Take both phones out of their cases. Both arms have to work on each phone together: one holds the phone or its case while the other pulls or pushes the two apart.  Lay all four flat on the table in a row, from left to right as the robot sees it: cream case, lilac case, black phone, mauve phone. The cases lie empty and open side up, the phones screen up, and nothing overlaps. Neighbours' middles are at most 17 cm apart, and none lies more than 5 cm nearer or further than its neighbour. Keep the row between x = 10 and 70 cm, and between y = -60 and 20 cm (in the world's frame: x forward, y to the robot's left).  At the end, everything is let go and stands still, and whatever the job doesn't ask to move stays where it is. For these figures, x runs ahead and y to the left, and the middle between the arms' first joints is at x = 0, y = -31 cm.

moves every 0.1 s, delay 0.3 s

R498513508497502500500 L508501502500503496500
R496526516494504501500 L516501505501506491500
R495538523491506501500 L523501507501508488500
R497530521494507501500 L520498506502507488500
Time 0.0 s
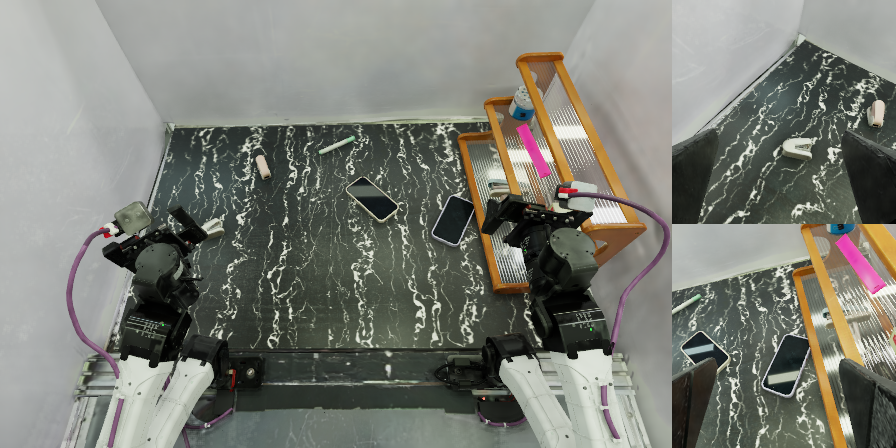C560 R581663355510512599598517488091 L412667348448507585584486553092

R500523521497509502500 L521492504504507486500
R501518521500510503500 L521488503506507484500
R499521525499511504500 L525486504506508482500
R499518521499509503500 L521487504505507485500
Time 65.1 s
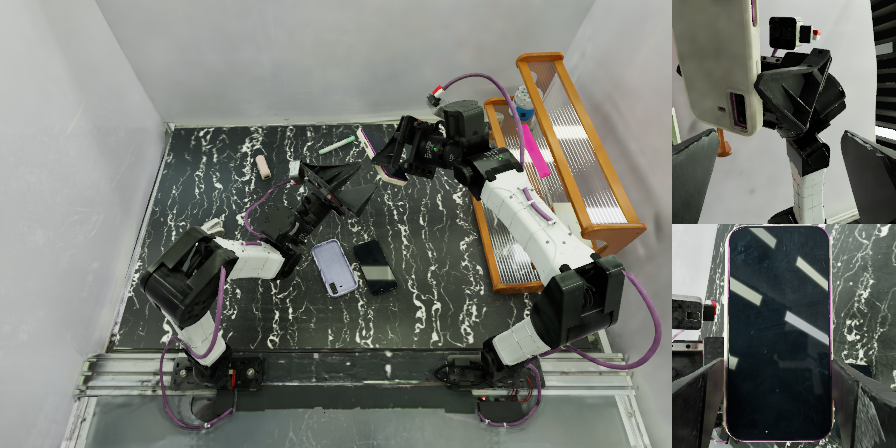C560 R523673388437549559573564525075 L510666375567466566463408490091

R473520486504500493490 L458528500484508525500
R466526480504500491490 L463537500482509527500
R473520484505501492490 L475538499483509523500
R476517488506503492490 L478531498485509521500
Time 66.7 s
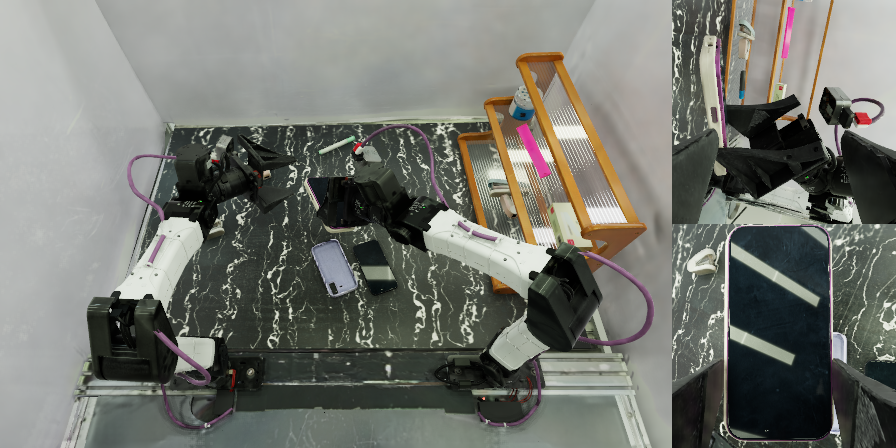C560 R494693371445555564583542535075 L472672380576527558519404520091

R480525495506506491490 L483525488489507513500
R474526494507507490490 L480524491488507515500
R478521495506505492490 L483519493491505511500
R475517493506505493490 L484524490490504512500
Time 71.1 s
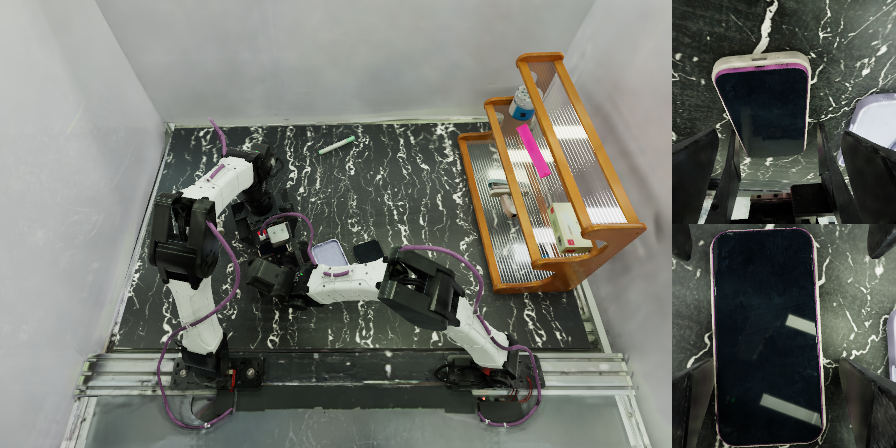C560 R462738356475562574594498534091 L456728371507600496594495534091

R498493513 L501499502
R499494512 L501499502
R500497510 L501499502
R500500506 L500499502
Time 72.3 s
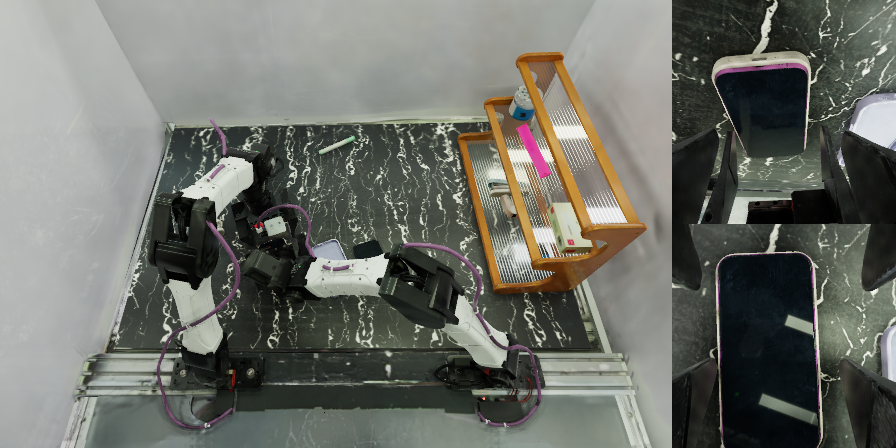C560 R461736359475563573594497535091 L456728371507600496594495534091

R500499502
R500499502
hold
R500499502
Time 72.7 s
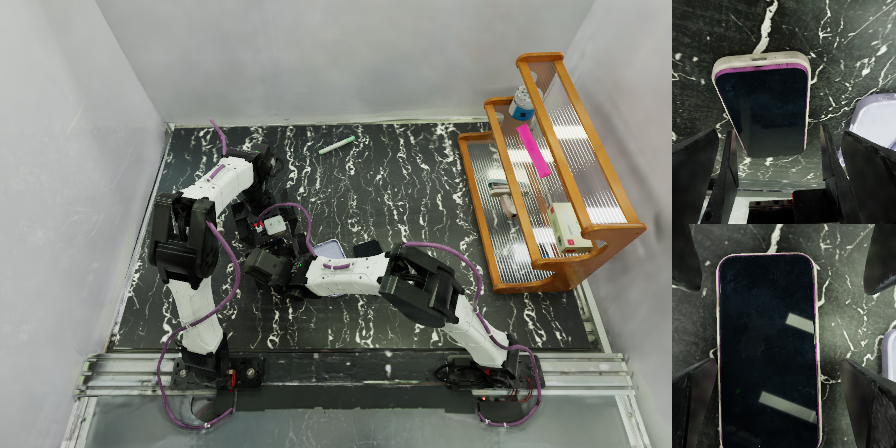C560 R461736359474564573593497536091 L456728371507600496594495534091

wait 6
R499499500 L497506500498499500500
R497498500 L494511500496498501500
R495498501 L492516500495497501500
R494497501501501501500 L491520500494497501500
R495499500 L492519500494497501500
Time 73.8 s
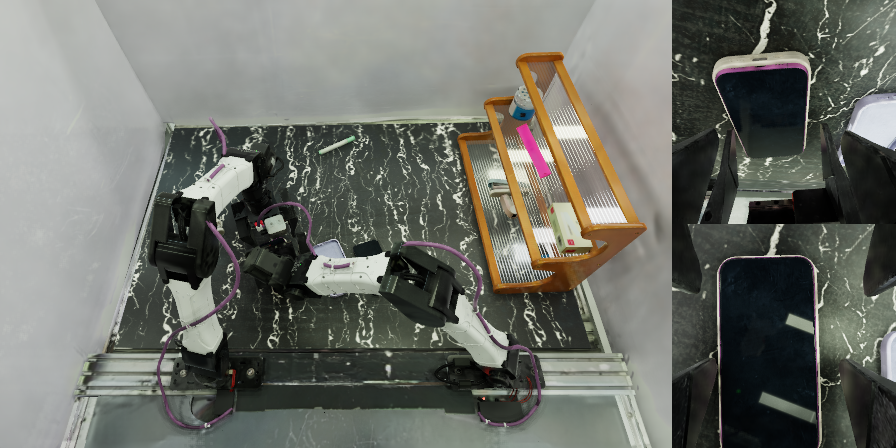C560 R460736360474563573593497536091 L456728372507600496594495534091

R498500498 L494517500495498501500
R499501497 L497514501496499501500
R499500497 L498509501
R499500497 L498507502498499500500
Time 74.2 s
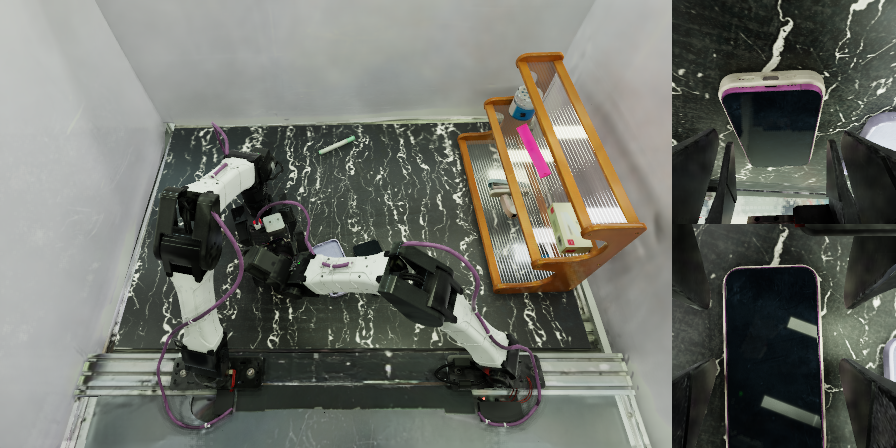C560 R459735361474562574594498535091 L455733371506599489593498536091

R498500497 L498508501498499500500
R499500497 L498510500497499501500
R499501497 L497512499496499501500
R500502497 L497509499497499501500
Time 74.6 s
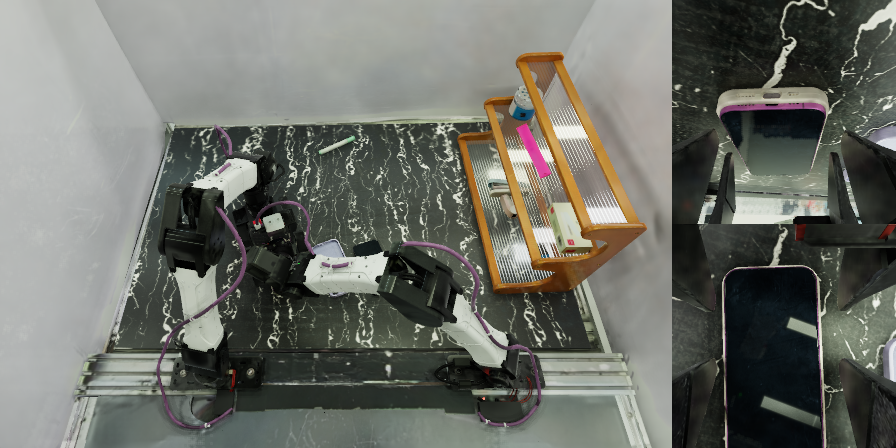C560 R459735361474562574594498535091 L455736372506599487593499536091

R501502497 L497505500
R501502498 L497502500
L498501500
L498501499
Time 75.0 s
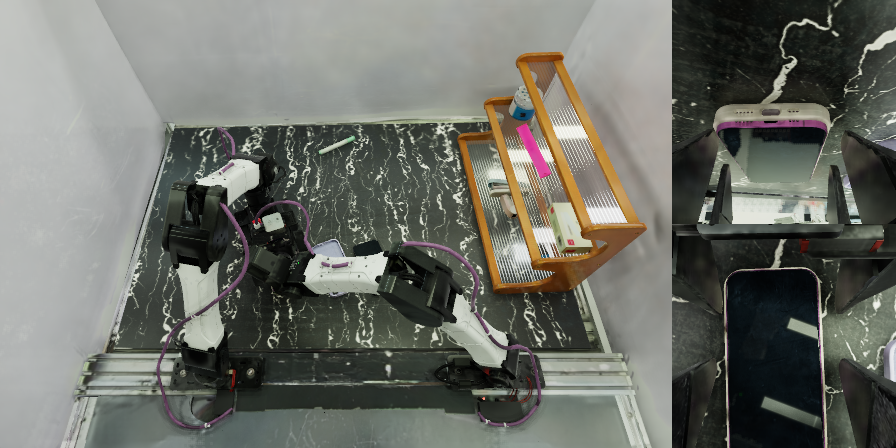C560 R459735361474562574594498535091 L455739372505599484593501536091

L498501499
L498501499
L498501499
L498501499
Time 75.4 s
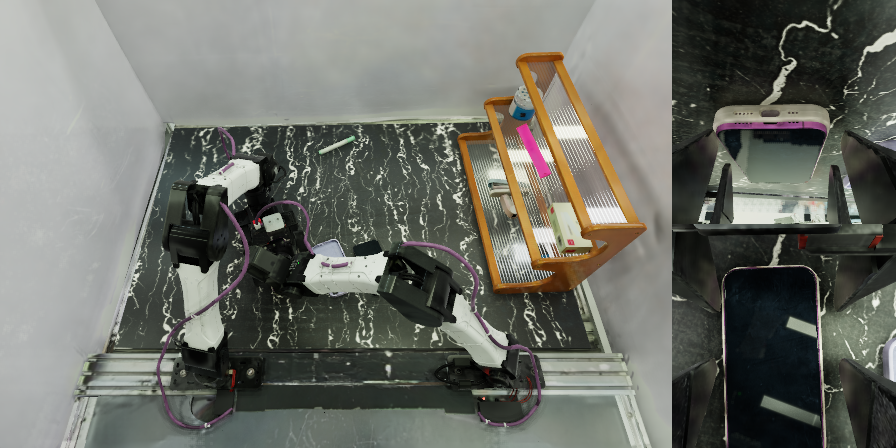C560 R459735361474562574594498534091 L455739372505599484593501536091

hold
hold
hold
hold
hold
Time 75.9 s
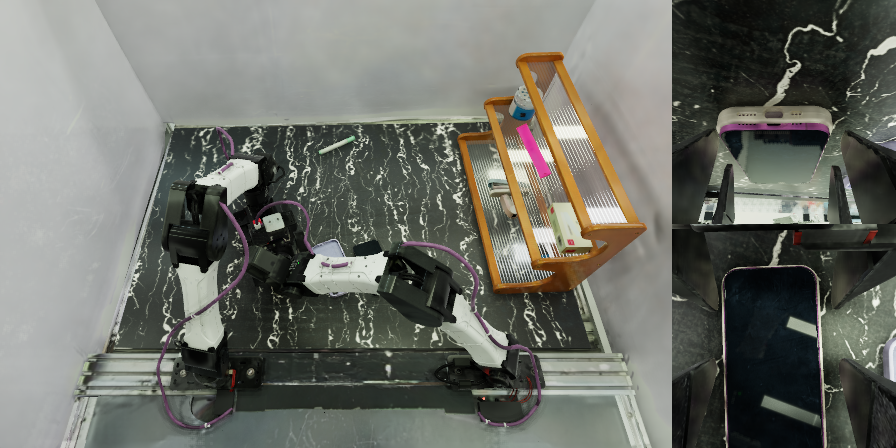C560 R459735361475562574594498534091 L454739372505599484593501537091

hold
R499501499
R497502499
R497501499
R497501499
R497498499
R497496499
R497496499
R497496499
R497496499
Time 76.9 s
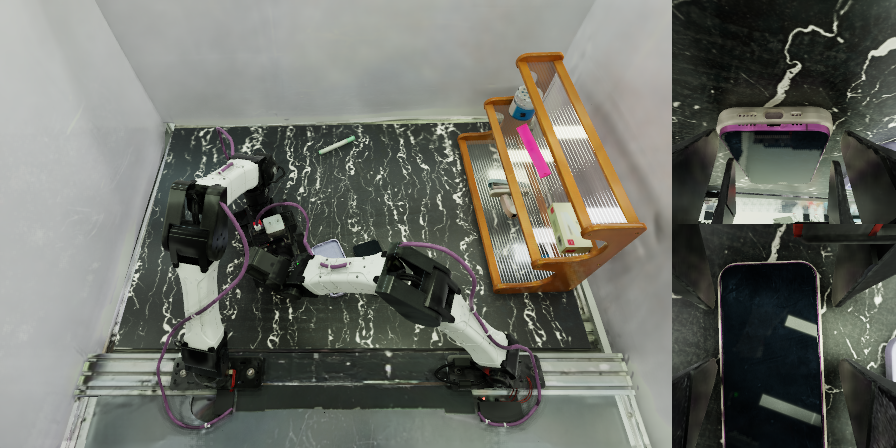C560 R459736361475563574594497534091 L454739372505599484593501537091

R497496500
R499497500
hold
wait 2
R501500500500499500467 L500500499500500500475
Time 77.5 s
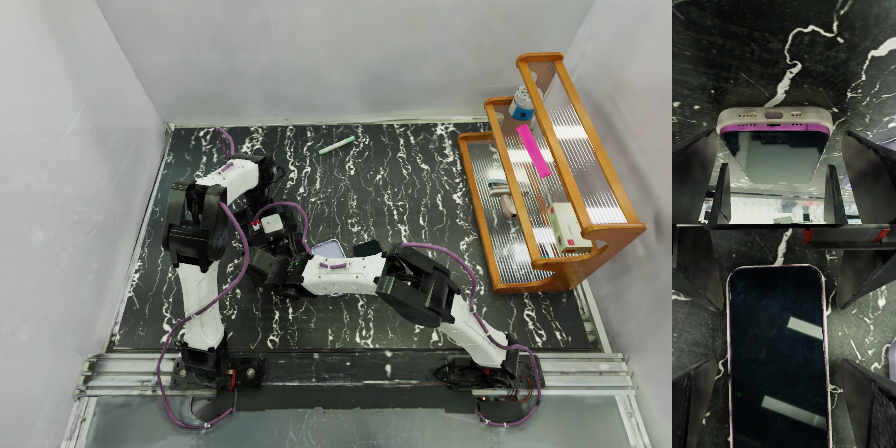C560 R458735361474562574594498534091 L454739372505599484593501537091

R501500500500499500467 L500500499500500500475
R501500500500499500476 L500500499500500500481
R501501500500499500488 L500500499500500500492
R501500500500499500488 L500500499500500500492
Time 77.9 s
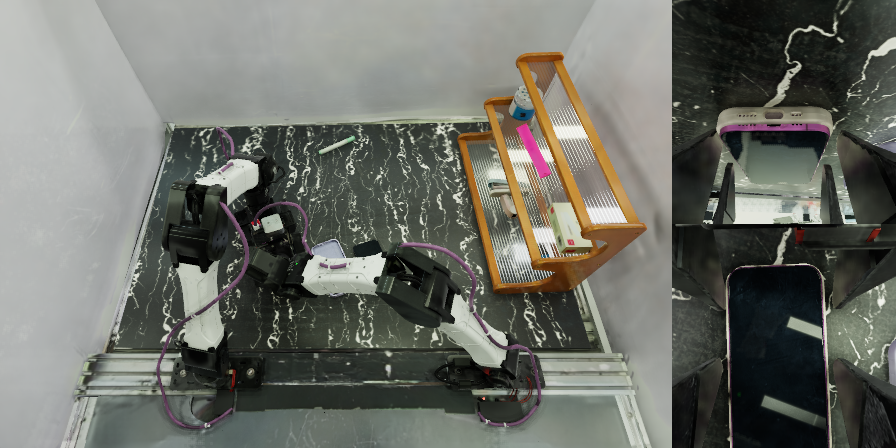C560 R458735361474562574594498534077 L454739372505599484593501537080

R501500500500499500487 L500500499500500500492
hold
hold
hold
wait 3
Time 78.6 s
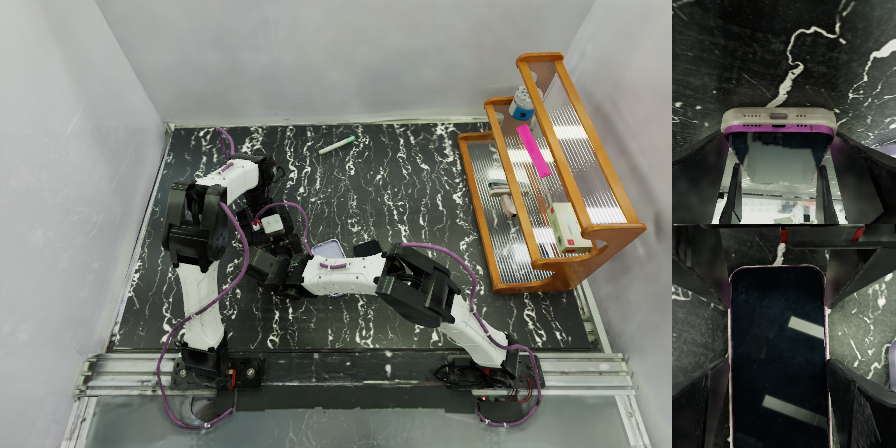C560 R458735361474562574594498534072 L454739372505599484593502537075

hold
R500493499500500501490
R500486499500500502490
R500476499501500504490
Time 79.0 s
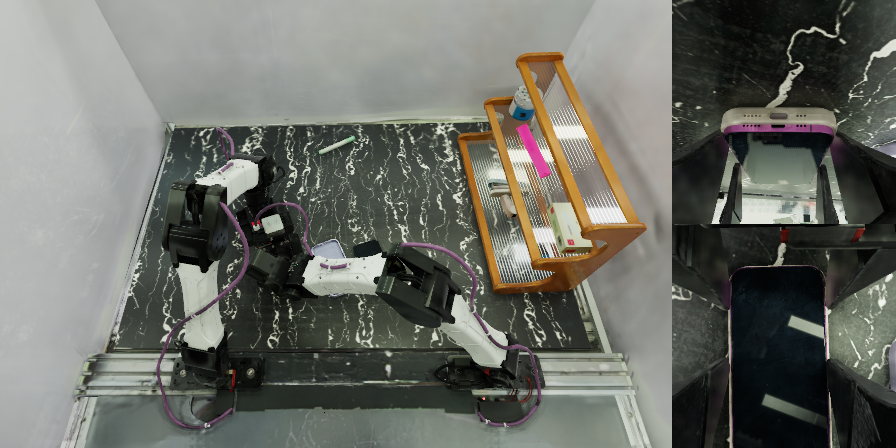C560 R458735361474562574594498535072 L454739372505599484593502537075

R500465500501500506490
R501456496502499507490
R501449493503499508490
R505447485503498508490 L499500501500501500517
R508451481503497508490 L499500501500501500517
R520462483504498507490 L497488506505500500515
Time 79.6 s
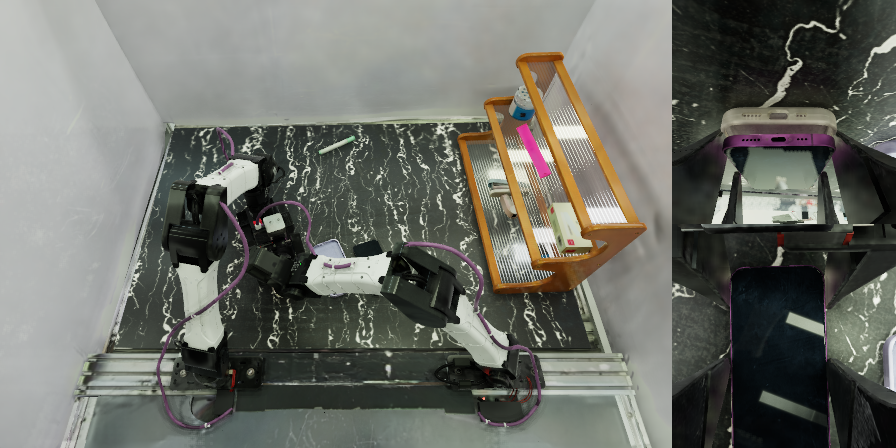C560 R460732360472562574593500536072 L454739371506598483593501537075

R529472488505499506490 L496476512509499499500
R525478496505500507490 L496472513510499499500
R525478504506501509490 L495462517512499501500
R524476510507502511490 L494456519513500503500
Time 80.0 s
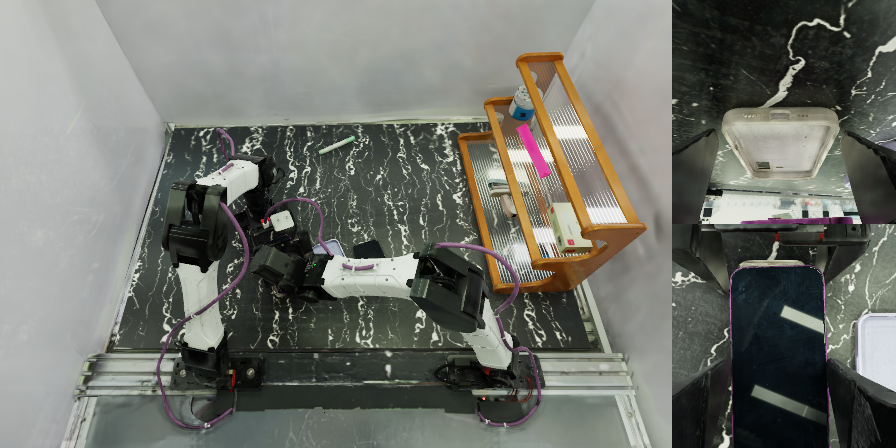C560 R466723354469560573592501538072 L454739371506598483593501537091

R529476512508503511490 L493453520512500504500
R532475516508504511490 L492448521513500505500
R531474516509504512490 L491445519513500506500
R531475515509503512490 L490444515512500506500
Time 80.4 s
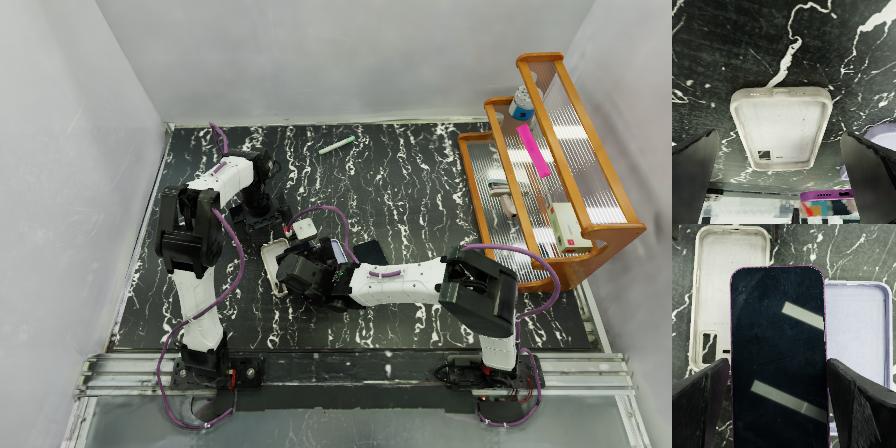C560 R479724351468560574592499540072 L453733373505599490593499538091

R532477515509503511490 L487444507512500506500
R532478515508503511490 L485445501511500506500
R530478515508502511490 L483447495511500506500
R530480514508502511490 L479446490512500506500
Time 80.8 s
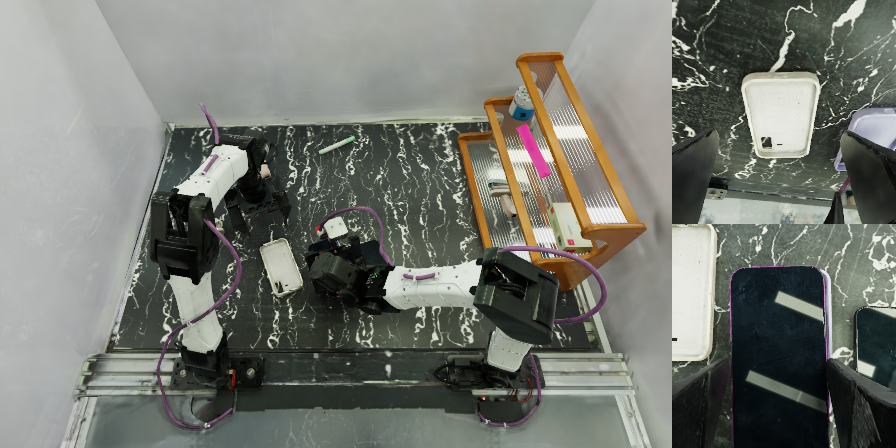C560 R494723353469556577593500538072 L451721378501600500593499538091

R529481513508501510490 L476448486513500505500
R529481512508501510490 L473449481513500505500
R516481511507500509490 L479463484509500504500
R516481511507500509490 L486478489504500504500
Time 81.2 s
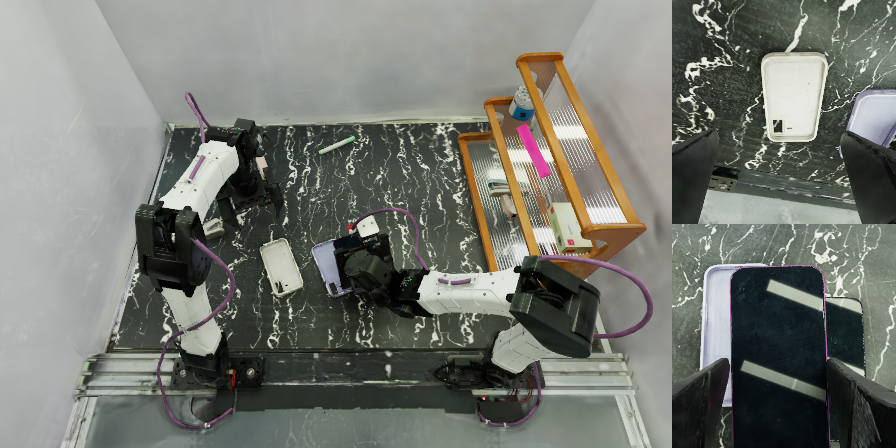C560 R509722355470552580594500535072 L448709376496600508593500538091

R518482512507500509490 L492492496501501503500
R528485512507500509490 L495498500
R534484512508501509490 L496498501
R533482512508500509490 L496498501
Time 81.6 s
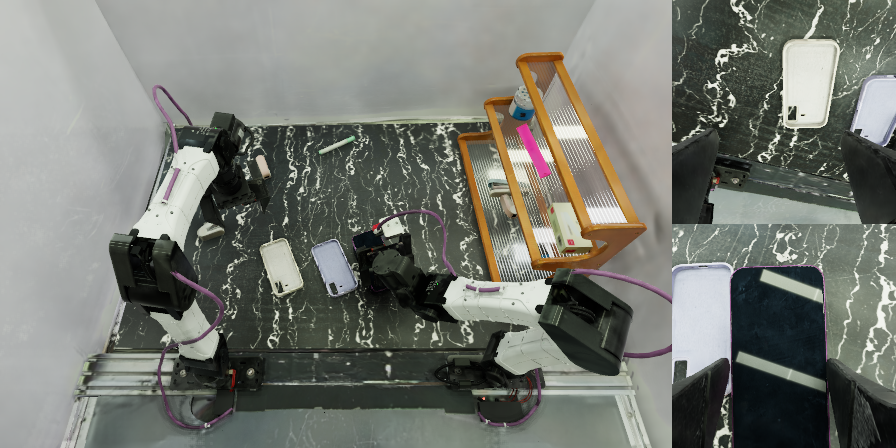C560 R520721356470548582594501534072 L443698371494598518592499538091

R530482512509499509490 L497498501
R530485512508498508490 L498498502
R530488511507498506490 L498498502
R522489510506497505490 L499498503
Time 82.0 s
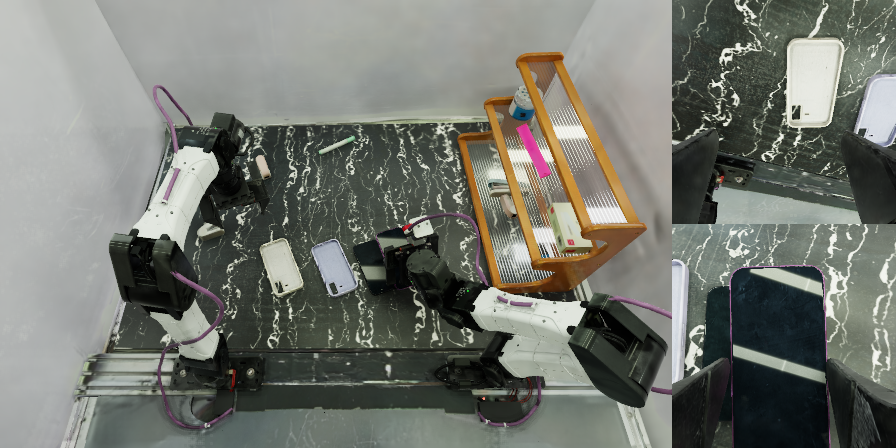C560 R535721358472544585595503530072 L442698371493598517593500538091

R510500508500496502490 L500498503
R501513506495495499490 L501498503
R495522505491495496490 L501498502
R493524505490496496490 L501498502
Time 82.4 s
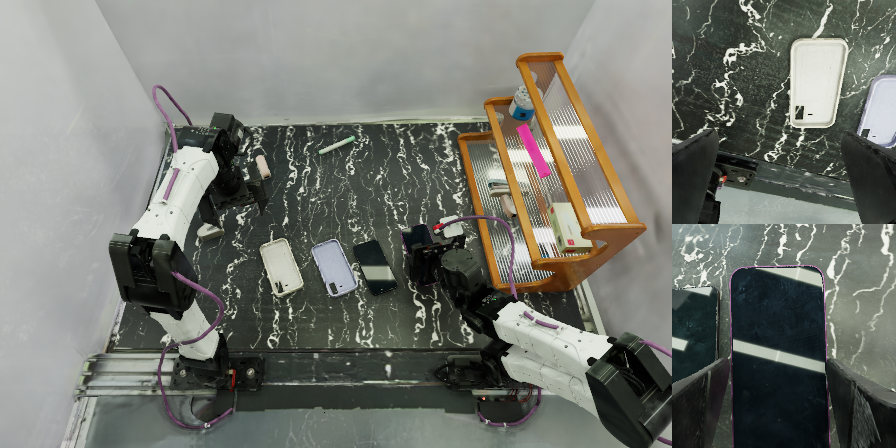C560 R548722360474541588596504526072 L441698370492598517593501537091

R491516507493497498490 L501499502
R490508510495498499490
R489500513498499501490
R488494516500500502490
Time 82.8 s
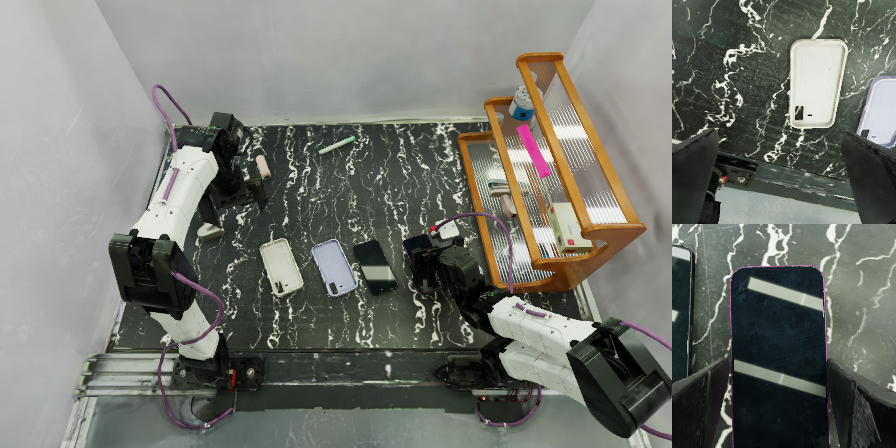C560 R550732358475554580596500529072 L441698371492598517593501537091

R488493516501500503490
R489496515500500502490
R491498513499500501490
R492501511498500501490
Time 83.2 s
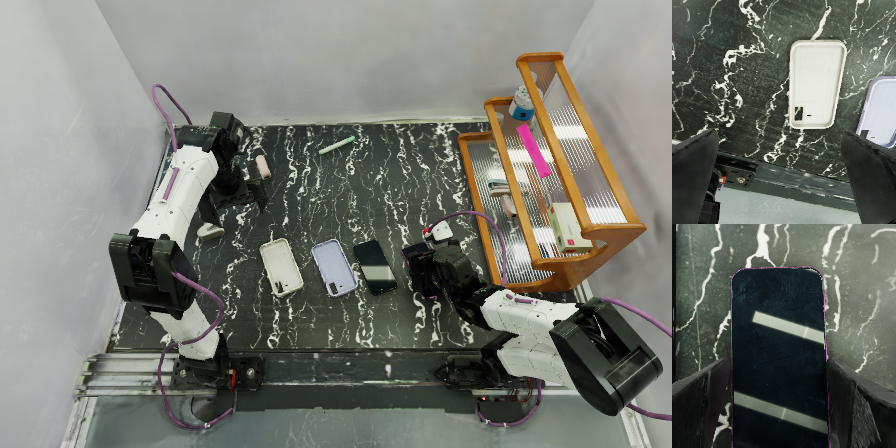C560 R550737357477561576595498530072 L441698371492598517593501537091

R494502508
R495501506
R496501505498500501521
R496502504497500500521
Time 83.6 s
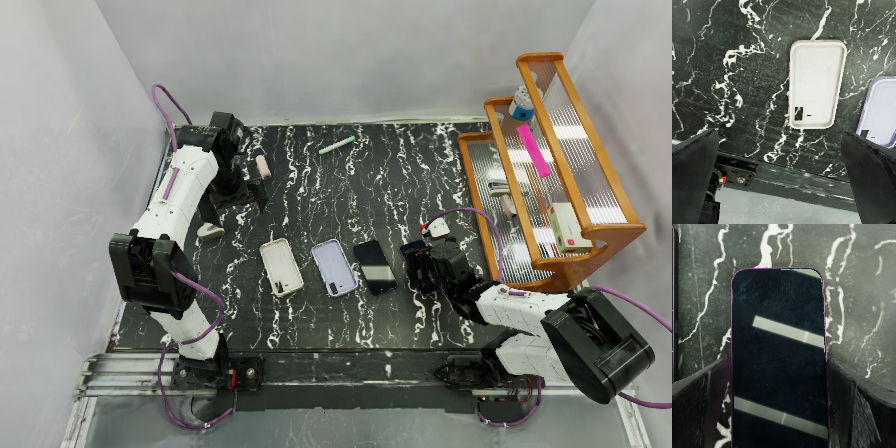C560 R549737359477560576595498530072 L441698371492598517593501537091

R496501504497500500518
R496500505
R495497506
R496497505
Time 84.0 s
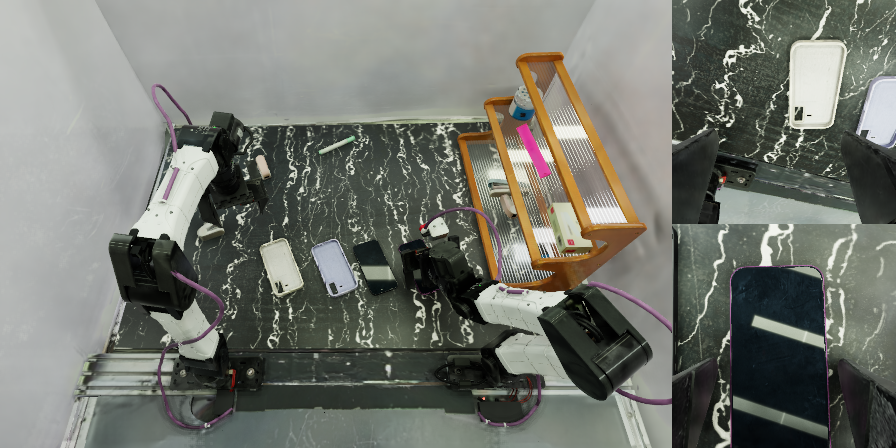C560 R549738359477561576595498530090 L441698371492598517593501537091

R497497503
R498482502506500505500
R499468502511500508500
R499468502512500508500
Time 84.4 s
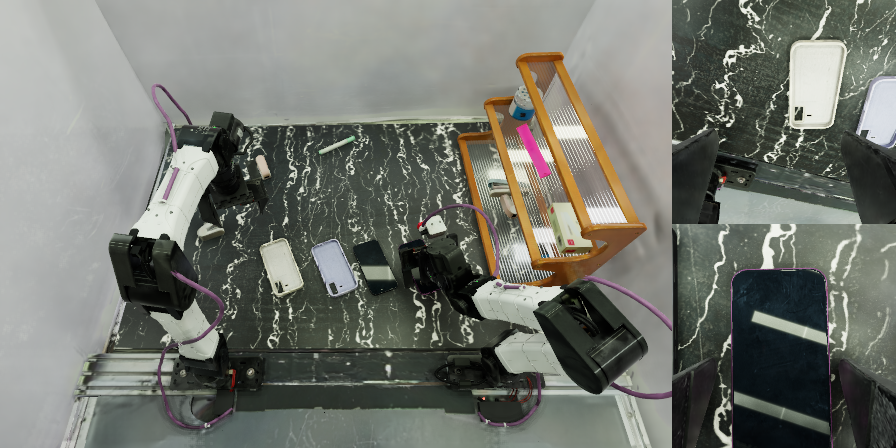C560 R548738360477562575595498531091 L441698371492598517593501537091

R501465502508500505500
R504477498500500500500
R505480498495500497500
R502474502495500497500
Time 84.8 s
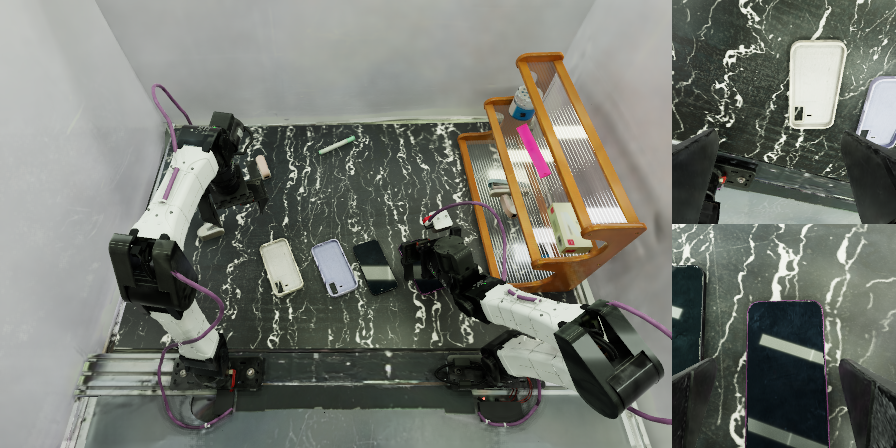C560 R546728363473552581595502531091 L441698371492598517593501537091

R501478501494500496500
R503487498493500495500
R504494496493499495500
R504497496494499495500
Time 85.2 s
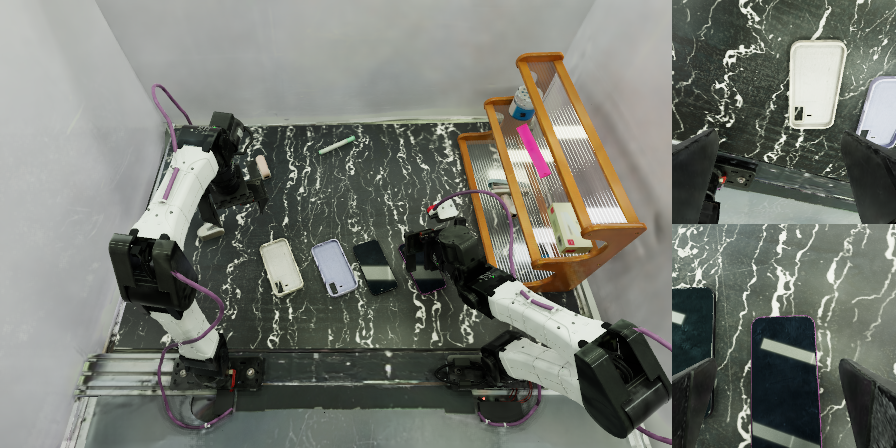C560 R547719364474552581595502530091 L441698371492598517593501537091

R504496497495499496500
R502495499496499496500
R502494500496499497500
R502494501496499497500
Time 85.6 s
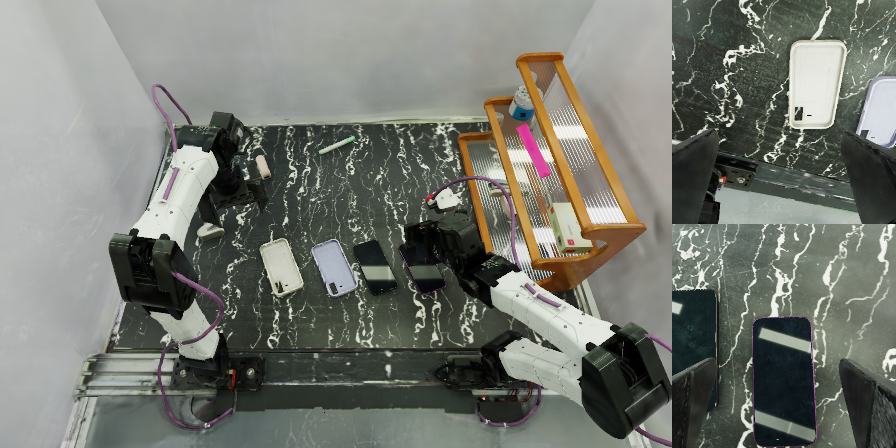C560 R547715364475557578596501529091 L441698371492598517593501537091

R502496500497499497500
R501499499498499497500
R501501498
R500502498
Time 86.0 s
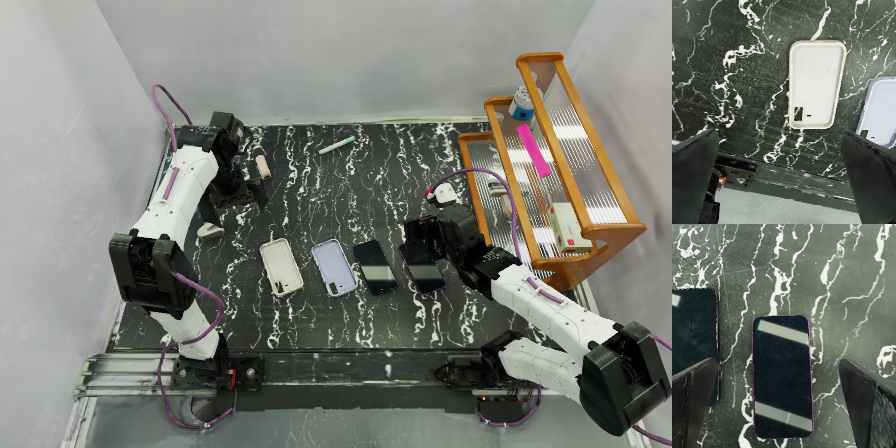C560 R547713365476561576596501529091 L441698371492598518593501537091

hold
hold
hold
hold
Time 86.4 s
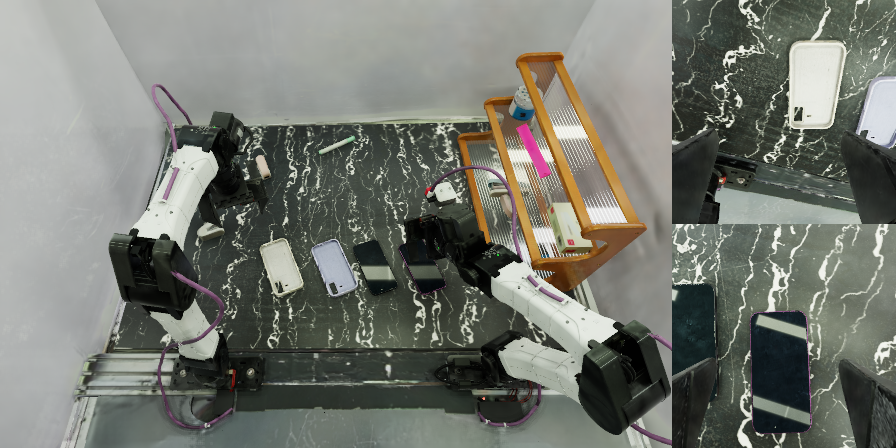C560 R548713365477562575596500529091 L441698371492598518593501537091

hold
hold
hold
hold
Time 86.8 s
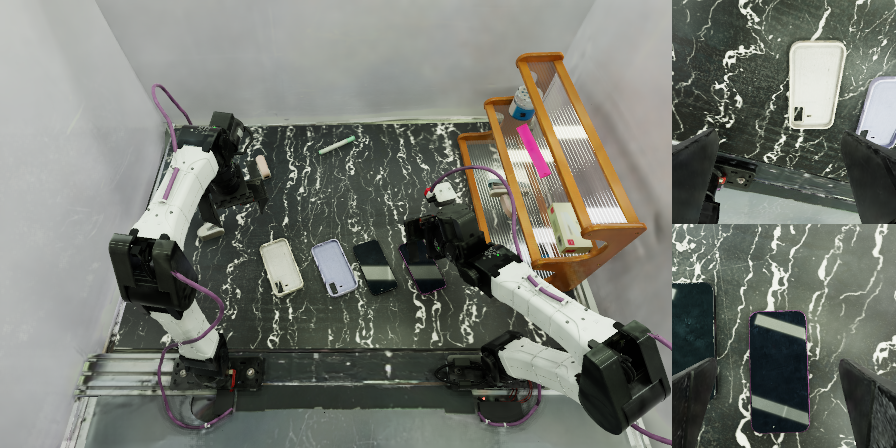C560 R548713365477563575595499530091 L441698371492598518593501537091

hold
hold
hold
hold
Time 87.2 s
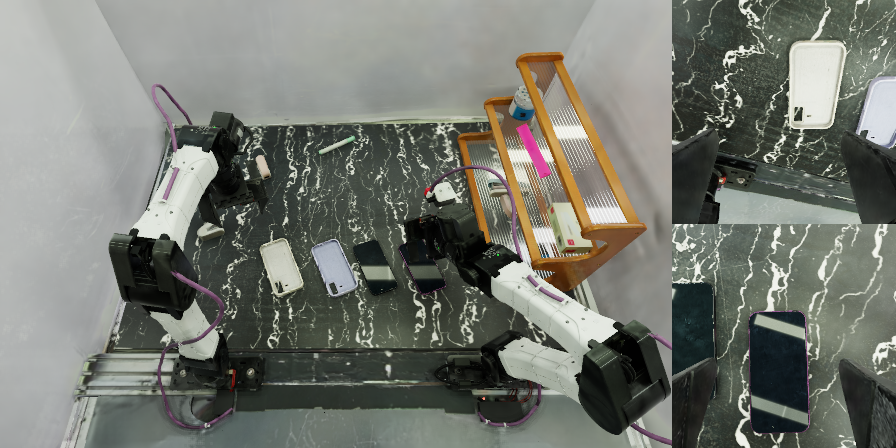C560 R548713365477562575595499530091 L441698371492598518593501537091

hold
